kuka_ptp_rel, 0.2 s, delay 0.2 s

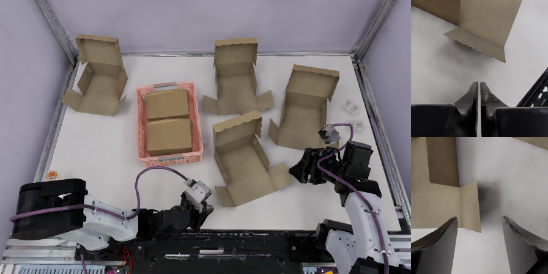R joints -13 47 22 -22 -37 -4, 221 -251 84, 66 47 -59, 28 -88 -39, 51. L joints -82 77 10 40 -29 -25, 111 20 41, 59 -70 -41, -70 -69 18, 2. Camera -175 11 956, 50 2 -87, 1 -100 -2

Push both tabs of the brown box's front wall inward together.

R: PTP_REL {A1 0.16, A2 0.69, A3 -1.17, A4 1.38, A5 -0.19, A6 0.28}
R: GRIP(51.5)
L: PTP_REL {A1 0.17, A2 1.71, A3 0.18, A4 1.58, A5 0.17, A6 0.10}
L: GRIP(2.7)
